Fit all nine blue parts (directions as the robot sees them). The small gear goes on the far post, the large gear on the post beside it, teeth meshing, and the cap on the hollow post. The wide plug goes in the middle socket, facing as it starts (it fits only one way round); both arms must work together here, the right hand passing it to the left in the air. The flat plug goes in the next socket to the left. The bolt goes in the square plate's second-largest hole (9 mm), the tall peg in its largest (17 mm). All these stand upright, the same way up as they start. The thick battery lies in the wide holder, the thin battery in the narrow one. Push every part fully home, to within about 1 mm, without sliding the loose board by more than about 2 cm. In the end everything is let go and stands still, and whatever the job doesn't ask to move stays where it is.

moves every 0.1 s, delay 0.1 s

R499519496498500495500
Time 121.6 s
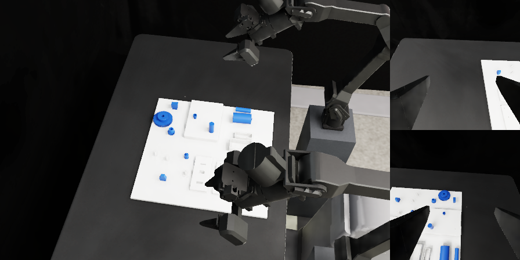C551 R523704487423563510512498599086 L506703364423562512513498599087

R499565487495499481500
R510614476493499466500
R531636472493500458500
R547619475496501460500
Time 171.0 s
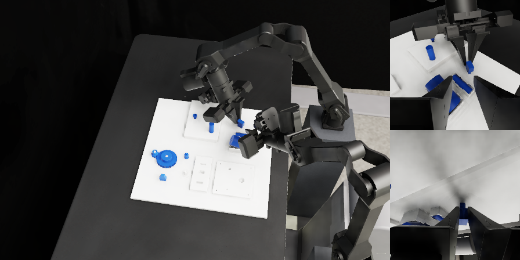C551 R536767471540586469562499578009 L542752454450552569581500559027

R500490500
R500486496503504504500
R499484493507508508500
R499483490509510509500
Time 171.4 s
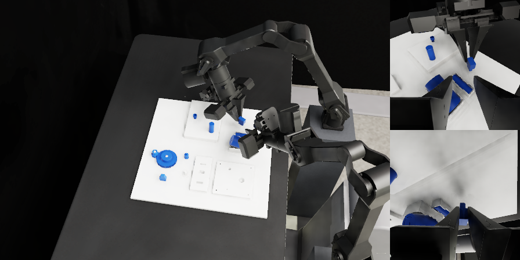C551 R536761469534589471566499575009 L542752454450552569581500559027

R500483490509510509500
R501483491509510508500
R500483491509510509500
R500483491509510509500
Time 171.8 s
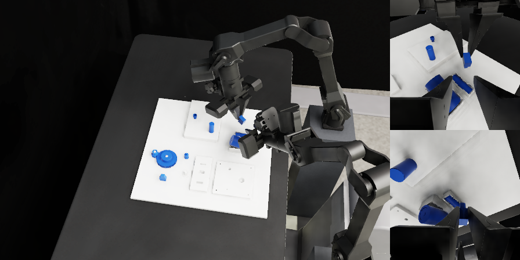C551 R535755465519596479576499565009 L542752454450552569581500559027

R500483491509510508500
R500490495505506505500
R500497499501502502500
hold
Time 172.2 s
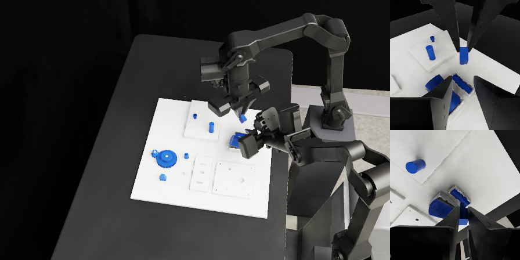C551 R536751463511598486582499558009 L542752454450552569581500559027

hold
hold
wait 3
L498500502
L497499505
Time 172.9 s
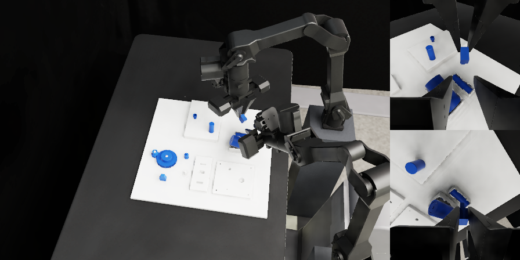C551 R536751463511598486582499558009 L542752454450552569581500559027

L496498506
L497499506
L497499505
L497499505
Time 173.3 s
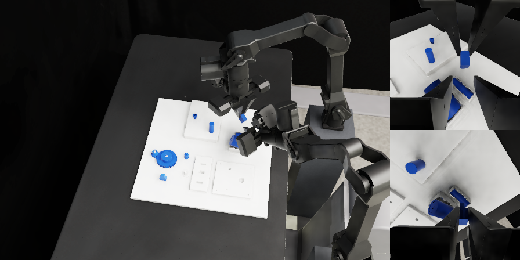C551 R536751463511598486582499558009 L541752456449552569581500559027

L497499504
L498499504
L499499504
L498499504
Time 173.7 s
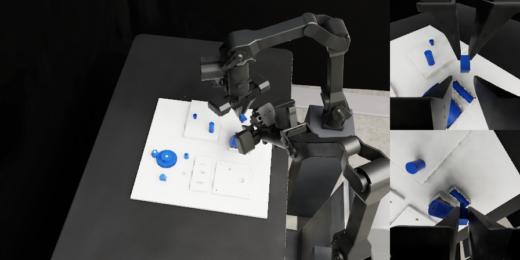C551 R536751463511598486582500558009 L540751458449552569581500559027

L498498504
L498499504
L497499504
L498499503
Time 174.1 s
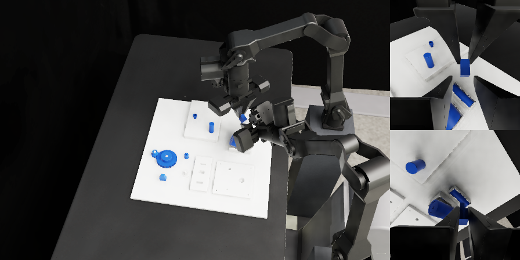C551 R536751463511598486582500558009 L539751459449552569581500559027

L499499503
L498498503
L498498503
L499499502
